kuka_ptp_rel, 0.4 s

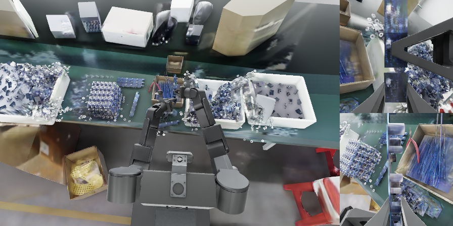R joints -44 2 24 -74 -54 -9 67, 591 20 239, 41 70 -58, 41 -71 -57, 12. L joints 22 2 -9 90 42 -2 -49, 548 31 212, 73 -63 -28, -39 -71 58, 25. Camera -105 33 1291, 46 1 -89, 6 -100 1

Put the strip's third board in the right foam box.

R: PTP_REL {A1 -0.13, A2 0.09, A3 -0.06, A4 0.09, A5 0.07, A6 0.01, A7 0.09}
R: GRIP(0.0)
L: PTP_REL {A1 -2.73, A2 -2.24, A3 1.02, A4 0.03, A5 0.33, A6 -2.04, A7 6.04}
L: GRIP(0.0)
